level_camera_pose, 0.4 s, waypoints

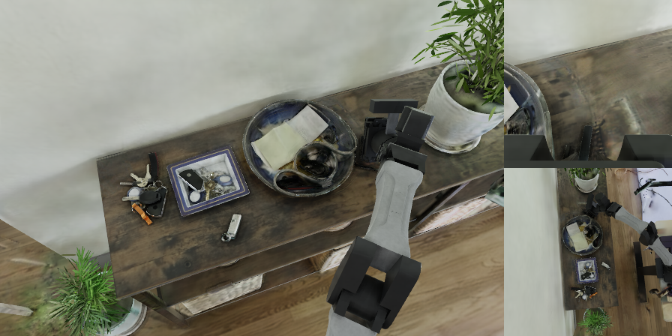R 288 737 482, -4 61 79, 100 3 3, 22. Camera 757, 0 87 50, 100 0 0
R572684370496561579600503503022

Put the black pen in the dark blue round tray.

R571685370497564577600504501022
